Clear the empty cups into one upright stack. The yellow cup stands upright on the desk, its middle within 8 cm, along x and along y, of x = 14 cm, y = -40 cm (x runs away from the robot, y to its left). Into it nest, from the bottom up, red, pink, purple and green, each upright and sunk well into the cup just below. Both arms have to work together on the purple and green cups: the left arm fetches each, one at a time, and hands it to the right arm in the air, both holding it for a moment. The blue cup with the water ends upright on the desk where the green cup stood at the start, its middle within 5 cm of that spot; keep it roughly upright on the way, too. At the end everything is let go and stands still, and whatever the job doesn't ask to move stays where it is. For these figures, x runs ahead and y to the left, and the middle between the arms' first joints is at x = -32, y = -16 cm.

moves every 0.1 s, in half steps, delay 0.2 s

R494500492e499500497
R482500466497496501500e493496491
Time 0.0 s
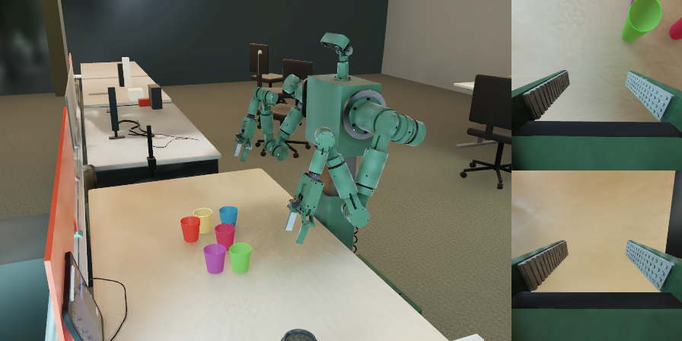C520 R478689798473595488464502593086e520676822 L529688591472596491470500595087e585671604

R466500435493490502500e487494483
R453500405492488504500e482490474
R443500378490486503500e476486466
R440500358488482504500e472482460
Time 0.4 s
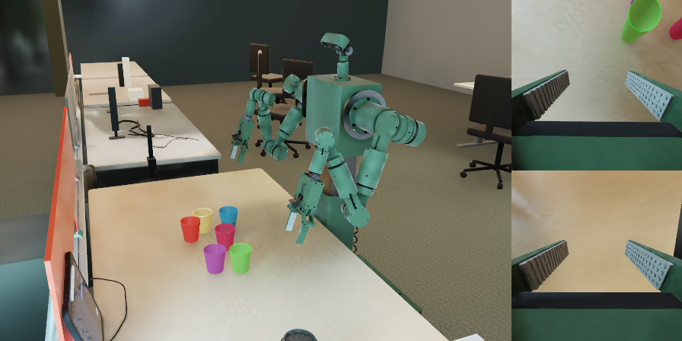C520 R471689785472594482458505591086e517675818 L529688591472596491470500595087e585671604

R440500341490480505500e469478455
R442504333490482505500e468474453
R449504333487484506500e472472454
R454510337489484507500e472470454
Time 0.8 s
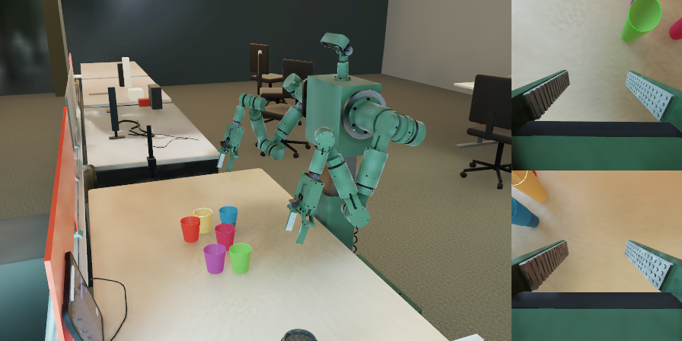C520 R457689750472591470446511583086e511670810 L529688591472596491470500595087e585671604

R456508338490484509500e472466452
R460508350491486507500e474466453
R464508368491490507500e479466457
R466508386492492510500e484470462
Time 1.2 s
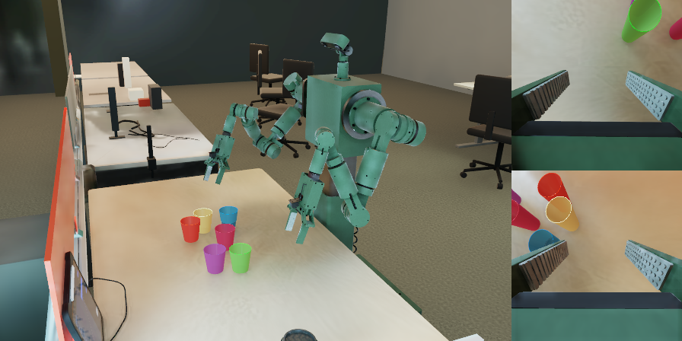C520 R447691715471586459436514575086e506663800 L529688591472596491470500595087e585671604

R470508405495494509500e486472467
R477508428495496507500e488476473
R482504449496496505500e492482480
R490502473e496490488
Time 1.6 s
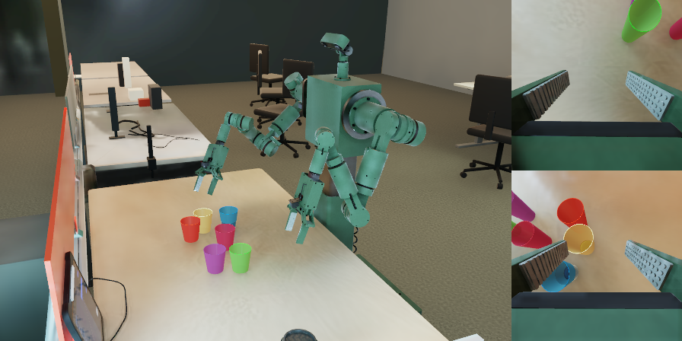C520 R441693694467582453431514572086e503658793 L529688591472596491470500595087e585671604

R497500490e499496496
hold
hold
hold
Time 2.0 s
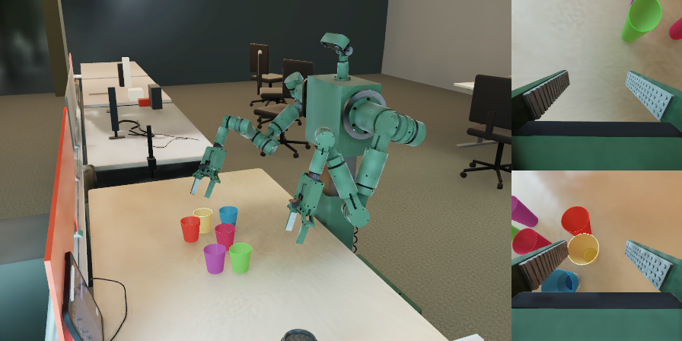C520 R439693691467581452431514571086e502656791 L529688591472596491470500595087e585671604

hold
R499510497499500502460
R499522496499500502460
R500526494500500500460
R498526495500500500474e490496511
R498526495500500500491e487494512
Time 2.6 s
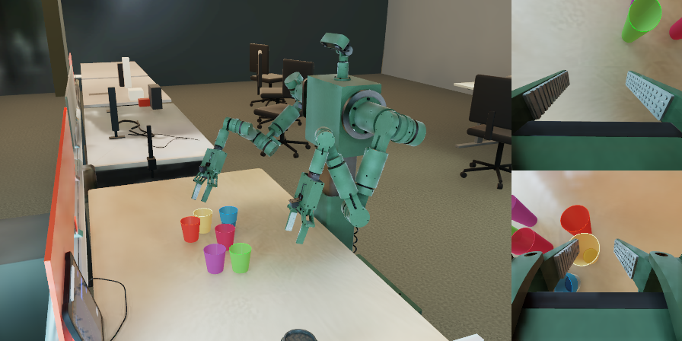C520 R439697690466581452431513571037e502657791 L529688591472596491470500595087e585671604

R494524498
R498524495500500500495
R498524495
R498522495503500499495e492494504
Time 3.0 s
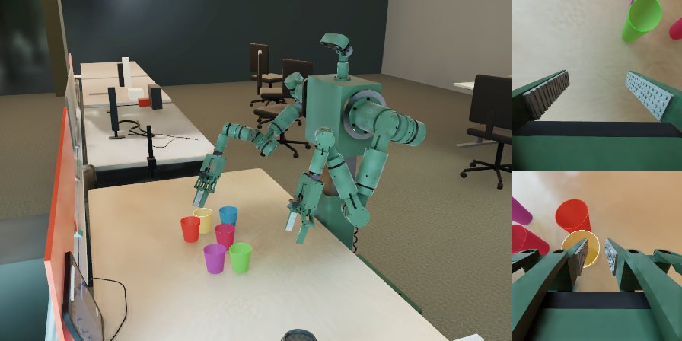C520 R438702688466581452431513571027e501656793 L529688591472596491470500595087e585671604

R498522495e490492505
R496510499500500500475
R498504499500500500477
R498502499500500500489
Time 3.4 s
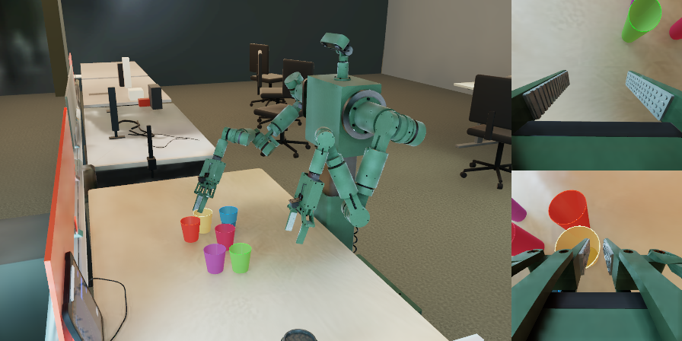C520 R438706687467581452430513571011e501656793 L529688591472596491470500595087e585671604

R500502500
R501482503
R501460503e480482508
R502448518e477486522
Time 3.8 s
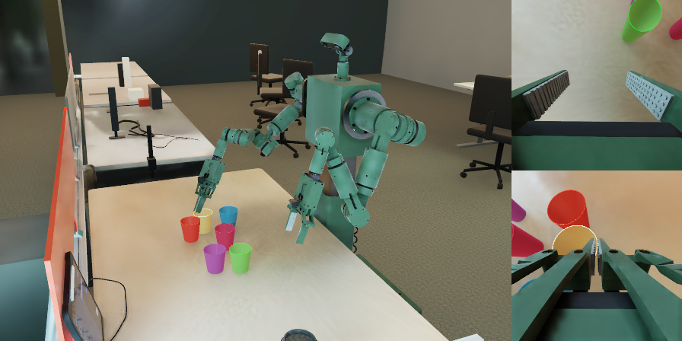C520 R438705687467582452430513571003e500655794 L529688591472596491470500595087e585671604

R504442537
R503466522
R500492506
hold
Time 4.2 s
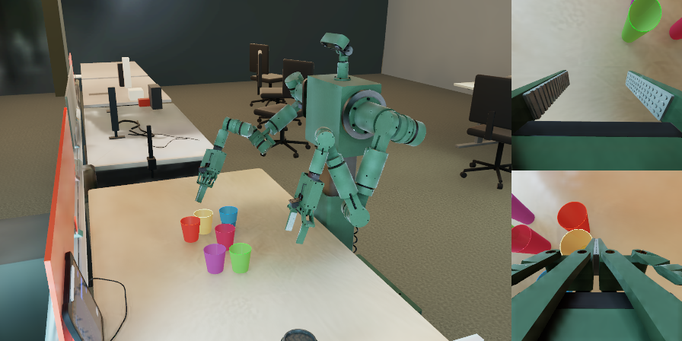C520 R439695692467581452430513571000e497653796 L529688591472596491470500595087e585671604

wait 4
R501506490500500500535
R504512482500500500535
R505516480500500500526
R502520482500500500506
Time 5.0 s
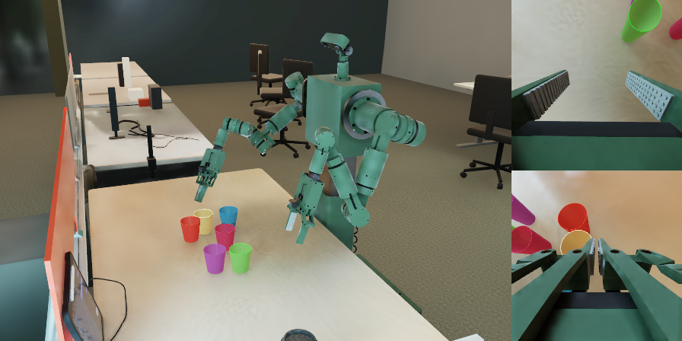C520 R439696690467581452430513571025e497653796 L529688591472596491470500595087e585671604

R502522484500500500495
R500522487500500500495
R498524489500500500494
R496524492
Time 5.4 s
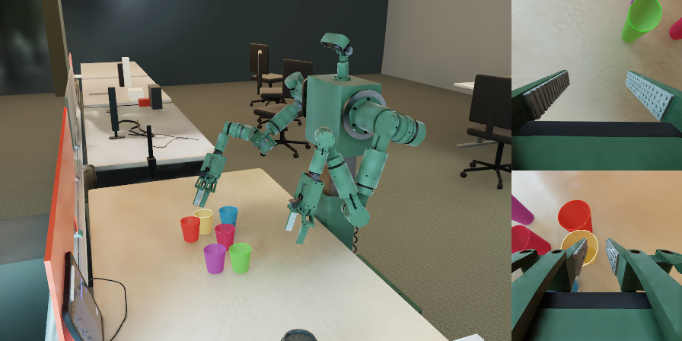C520 R439701687467581452431513571028e499654794 L529688591472596491470500595087e585671604

R498522495500500500494
R498522495
R498514495500500500476
R499504497500500500478
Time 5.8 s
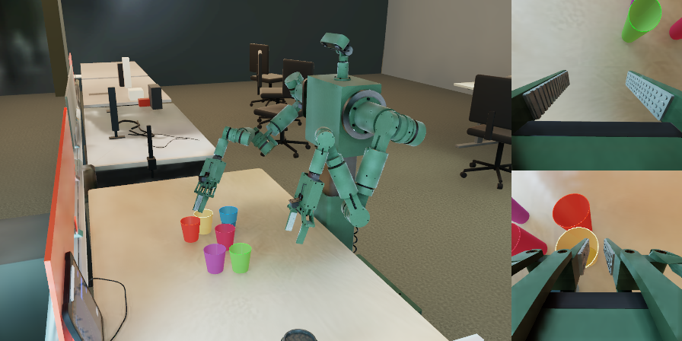C520 R439706685467581452431513571021e500654793 L529688591472596491470500595087e585671604

R500500500500500500490
R500502500
R500482500
R500460500
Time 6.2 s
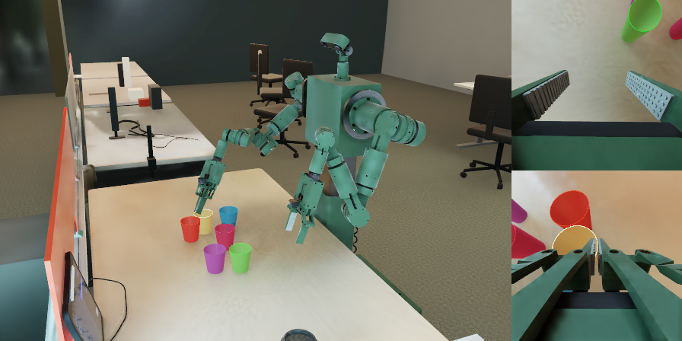C520 R438706685467581452431514571004e499654793 L529688591472596491470500595087e585671604

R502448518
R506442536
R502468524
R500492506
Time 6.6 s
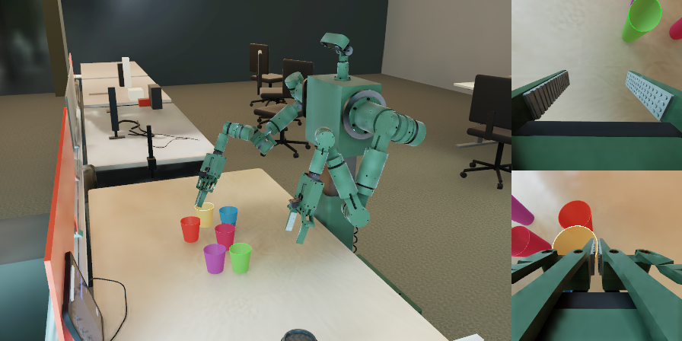C520 R440697689467581452431513571004e498653794 L529688591472596491470500595087e585671604

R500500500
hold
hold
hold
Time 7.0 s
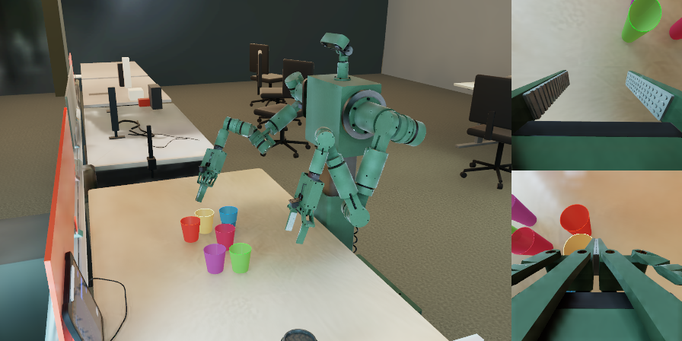C520 R439695690467581452431513571000e497653795 L529688591472596491470500595087e585671604

hold
R503508497500500500536
R505516493500500500536
R505520493500500500527
R503518492500500500507
R502514494
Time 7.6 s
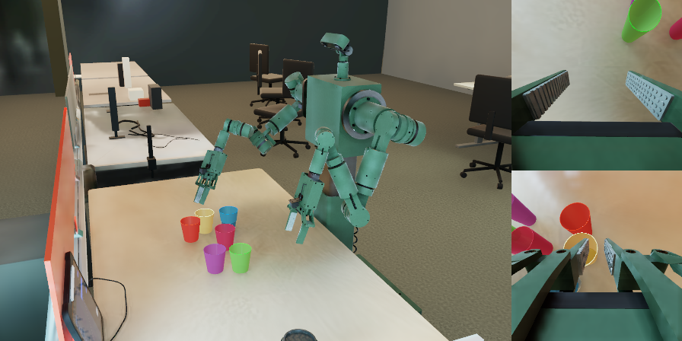C520 R440698689467581452431514571034e498654795 L529688591472596491470500595087e585671604

R501512496
R499514496
R499514496
R501508498
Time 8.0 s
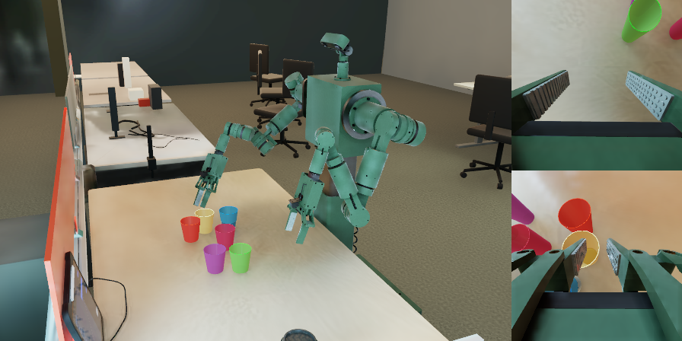C520 R440701688467581452431514571034e499654794 L529688591472596491470500595087e585671604

R500506500502498501495
R499510497502498501495
R499510497
R499508497
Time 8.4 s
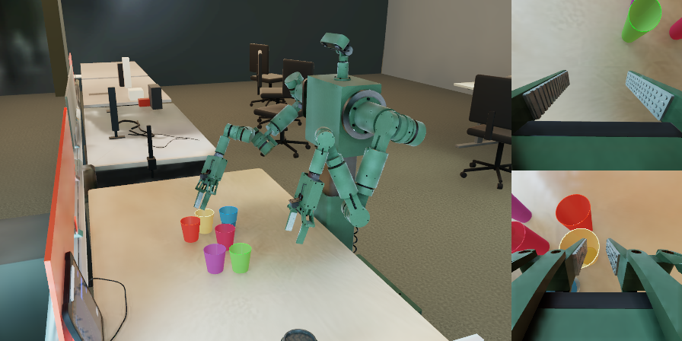C520 R440703687467581452430513571028e499655794 L529688591472596491470500595087e585671604

R499508497
R499508497
R498506499
R498506499
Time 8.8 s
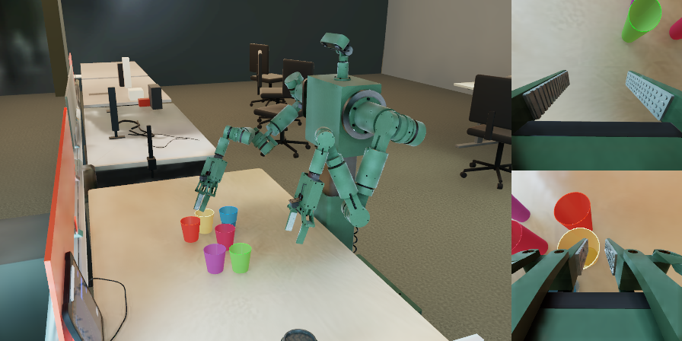C520 R440704686467581452430513571028e500655794 L529688591472596491470500595087e585671604

R498506499
R500504500
R501504498
R499506497
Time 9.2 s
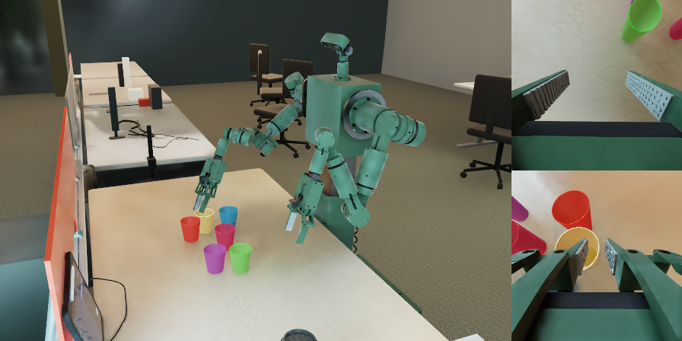C520 R439705686467581452430513571028e500655793 L529688591472596491470500595087e585671604

R498506499e494498506
Re493496508
R497502501
R498504499
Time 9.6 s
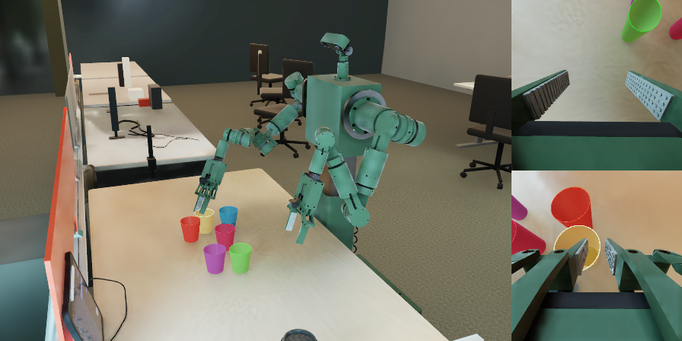C520 R440707686467581452430513570028e499655794 L529688591472596491470500595087e585671604

R499506497
R501506498
hold
hold
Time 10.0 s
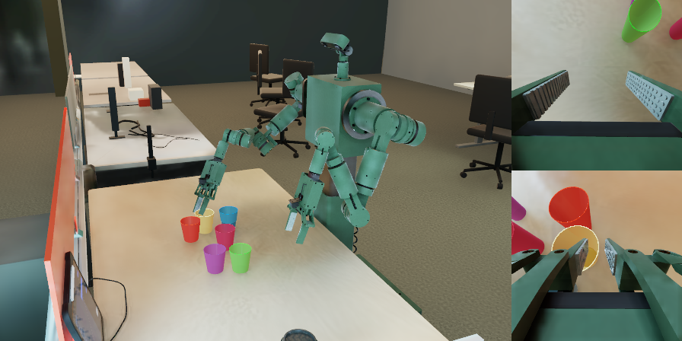C520 R439707686467581452430513570028e499654794 L529688591472596491470500595087e585671604

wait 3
R500502500500500500471
R500502500500500500471
R500500500500500500483
R500500500500500500495
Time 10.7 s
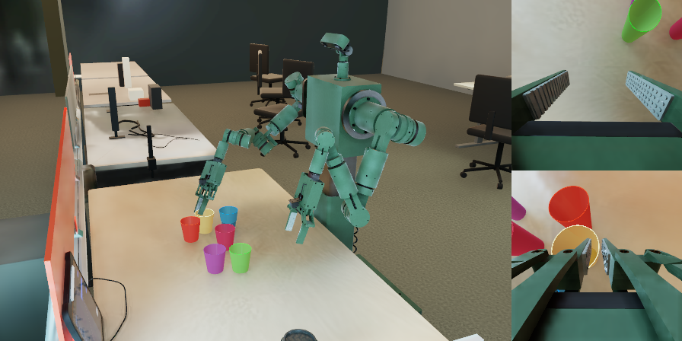C520 R439708686467581452430513570005e499654794 L529688591472596491470500595087e585671604

R500500500500500500495
R500500500500500500495
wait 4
R500494500
R500488500
R498492499
hold
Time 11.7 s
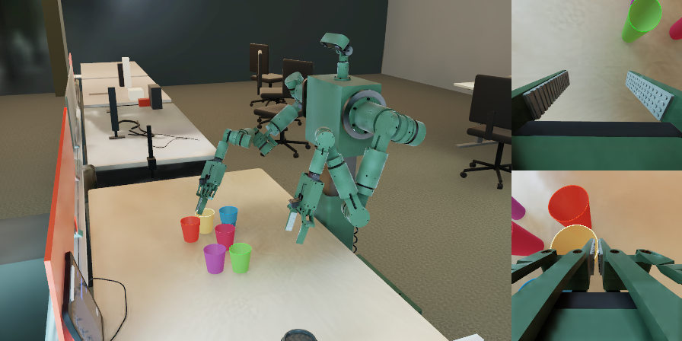C520 R439707686467582453430513570005e499654794 L529688591472596491470500595087e585671604

hold
hold
R502480501
R501460503
R502448520
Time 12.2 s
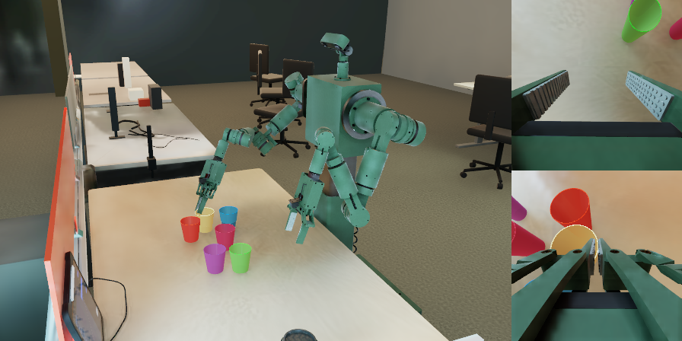C520 R439705686467582453430513570005e498654794 L529688591472596491470500595087e585671604

R506442536
R502468524
R498492506
hold
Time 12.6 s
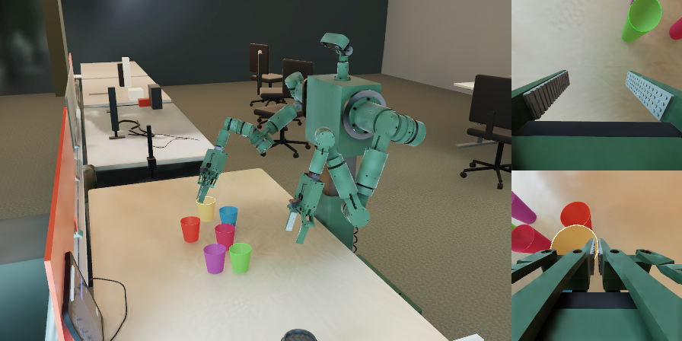C520 R440695691467581452430513570005e496652796 L529688591472596491470500595087e585671604

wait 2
R500504511e502508511
R499512538498502499495e504520537
R501524575497502497495e506534572
R505530606497502497495e514542598
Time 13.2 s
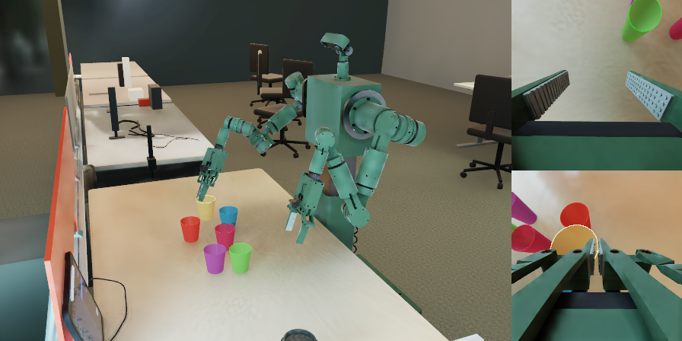C520 R440696694467581452430513571005e497655802 L529688591472596491470500595087e585671604

R512532627e524542617
R520528636e532534624
R527520635e536524621
R529512616504500501495e537514604
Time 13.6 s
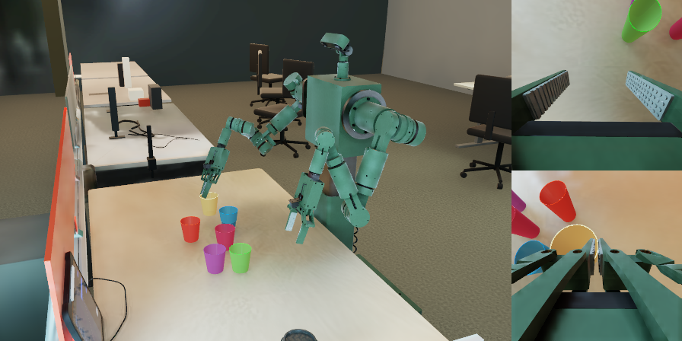C520 R443701720467581451431516571005e501662823 L529688591472596491470500595087e585671604

R527506592e531504581
R519504553504498501495e521500550
R507502522e507500517
hold
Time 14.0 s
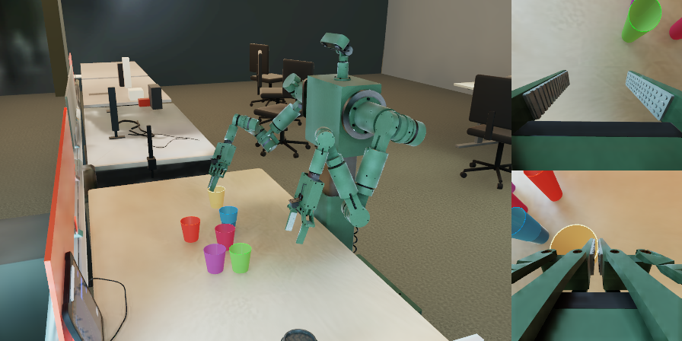C520 R449703739467582452431513571005e507664840 L529688591472596491470500595087e585671604

hold
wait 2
R500508500
R500514500
R500518500
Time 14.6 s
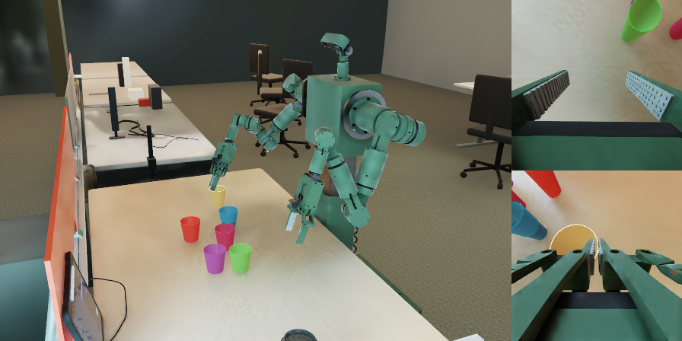C520 R449703740467582452430513570005e508665842 L529688591472596491470500595087e585671604

R500518500499502502495
R500512500e496490518
R500508500e487484519
R497502503500500500521
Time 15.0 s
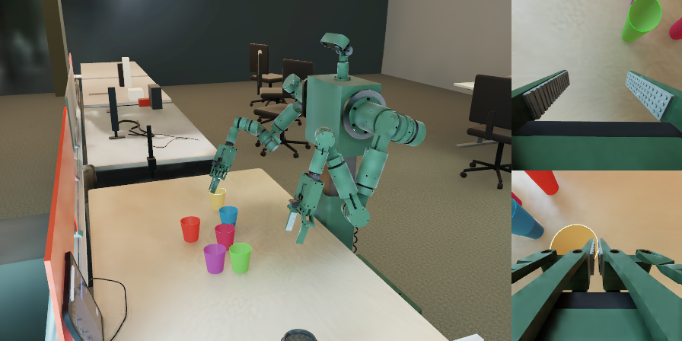C520 R449707739466581452431513571005e509665843 L529688591472596491470500595087e585671604

R499502502500500500521
R500502500500500500519
hold
R500482500
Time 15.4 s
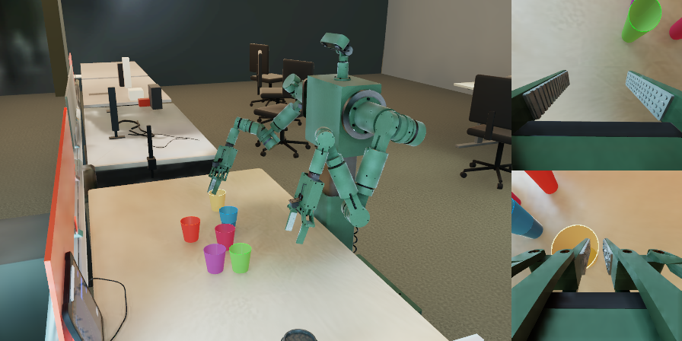C520 R449707740466581452431513571025e507663845 L529688591472596491470500595087e585671604

R501462498e474478501
R497446478500500500511e462474482
R494442462500500500511
R497464471498500499508
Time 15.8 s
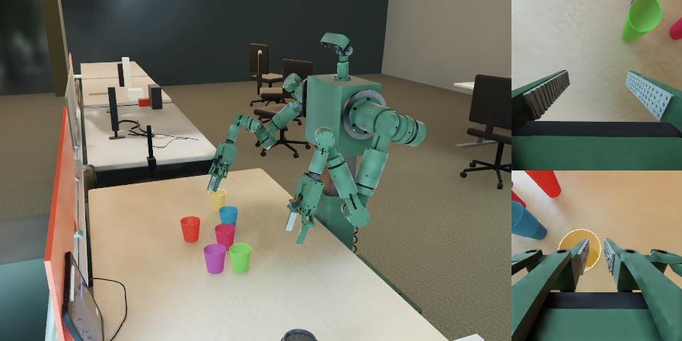C520 R449701738466582453431513571027e504661844 L529688591472596491470500595087e585671604

R498492493
hold
hold
hold
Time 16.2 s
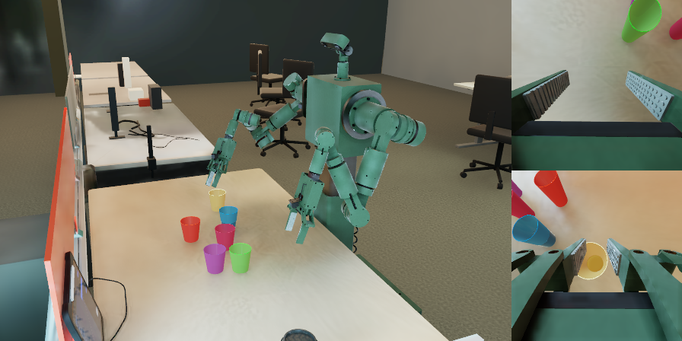C520 R448696735467581452431513571035e500659838 L529688591472596491470500595087e585671604

R499502491500498500500e498500495
R497508465500496500500e492498476
R499516432500492500500e484496454
R498520404500486500500e477492433
R496522384499484502500e477486415
R499520366501482504500e476478400
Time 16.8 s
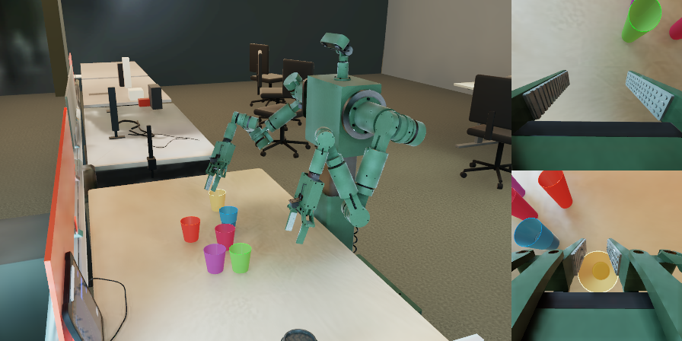C520 R448700721470581450426513566035e497657829 L529688591472596491470500595087e585671604

R501516360504482508500e479470391
R499510360504482512500e485462386
R496502367503480516500e492456391
R493492375504482518500e499452394
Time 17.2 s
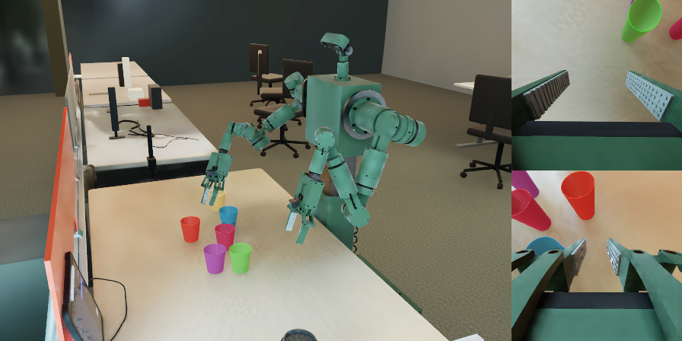C520 R447704692472581448418508556035e493651808 L529688591472596491470500595087e585671604

R491484388506486519500e506450400
R486480408505488521500e510454417
R486474425503490520500e513460434
R491478448502492513500e512470453
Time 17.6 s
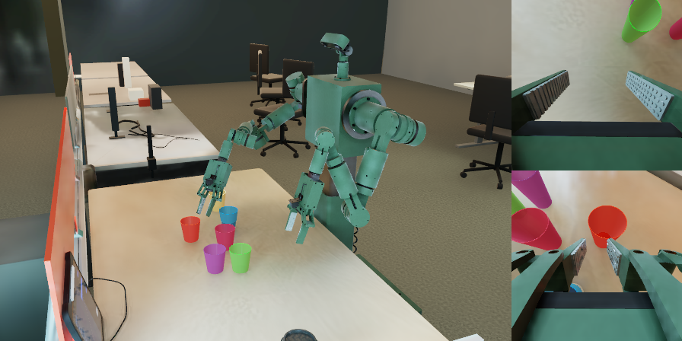C520 R445701667467578447412494546035e493642788 L529688591472596491470500595087e585671604

R494486470501494509500e507484473
R497494490e503494491
hold
hold
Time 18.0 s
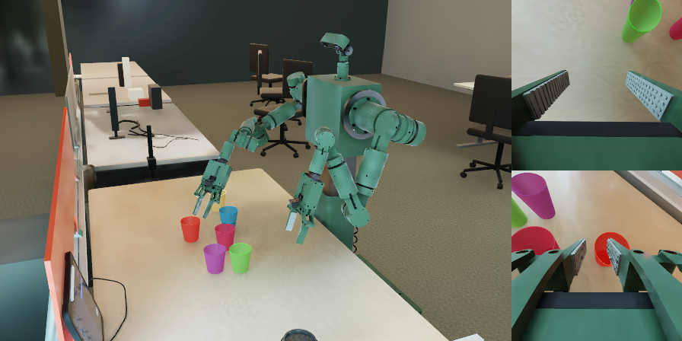C520 R443698660463576446410487543035e495638780 L529688591472596491470500595087e585671604

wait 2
R497508497
R495514496
R497514497
R499514497501502498495
R497512497501500498495
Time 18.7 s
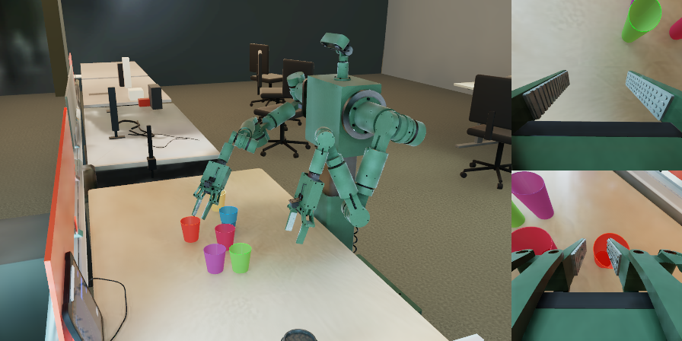C520 R442700659463576446411486542035e496637779 L529688591472596491470500595087e585671604

R498510495
R499510497
R499510497
R499510497
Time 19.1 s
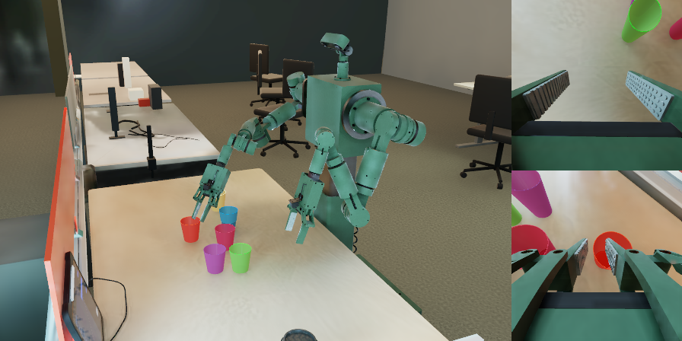C520 R442702659463576446410487542029e497638777 L529688591472596491470500595087e585671604

R499508497
R499508497
R500506500
R500506500
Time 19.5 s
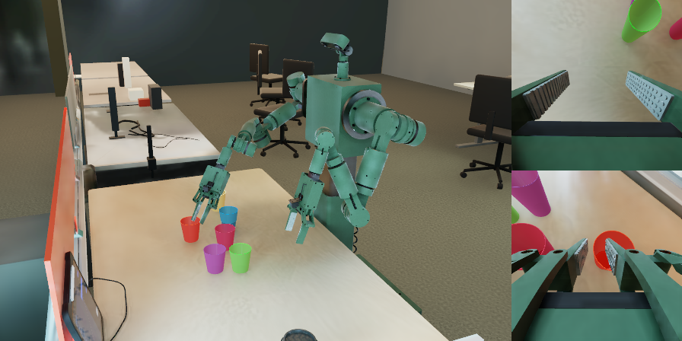C520 R441704658463576446410487542029e498638776 L529688591472596491470500595087e585671604

R498506499
R501504498500502500492
R501504498500502500492
R501506498500500500494e492492504
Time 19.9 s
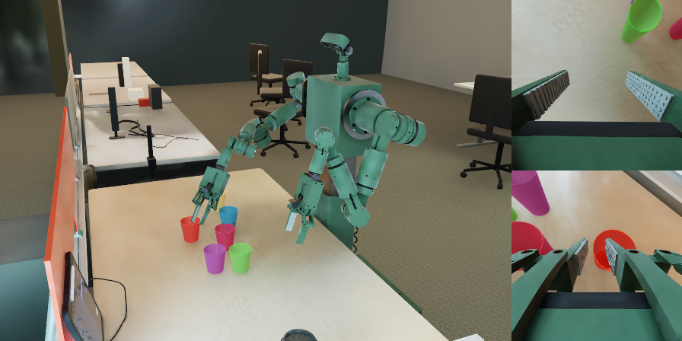C520 R441705658463576447411487543028e498638776 L529688591472596491470500595087e585671604

R498506499e492492504
R496502501
R500504500
R501504498
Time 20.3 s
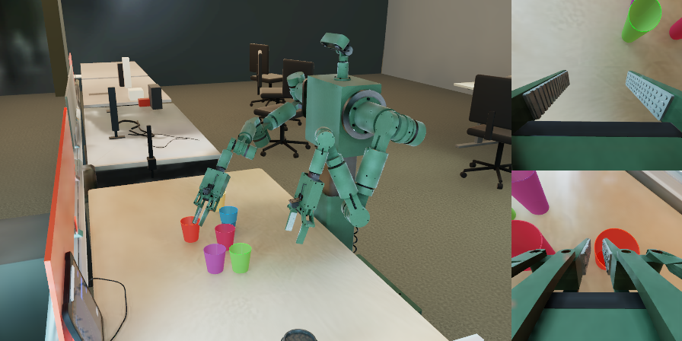C520 R441706658463576447411487543019e498637776 L529688591472596491470500595087e585671604

R499504497
R501504498
R500504500500500500480
R500502500500500500480
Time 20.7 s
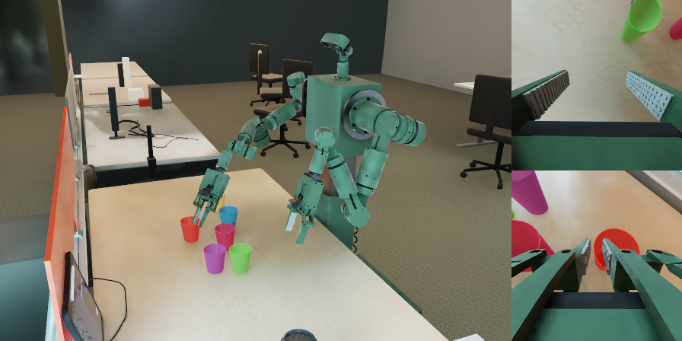C520 R441706657463576447411487543019e498637775 L529688591472596491470500595087e585671604

R500502500500500500489
hold
hold
hold
